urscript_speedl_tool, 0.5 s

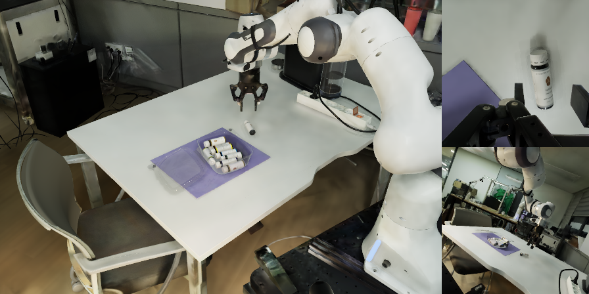R 105 748 1315, 1 100 -6, 100 -1 5, 49. Camera 836, 0 58 82, 100 0 0

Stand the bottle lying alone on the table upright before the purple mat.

speedl(in_tool([0.008, -0.002, 0.026, 0.00, 0.00, -0.06]), a=5)
rq_move(111)
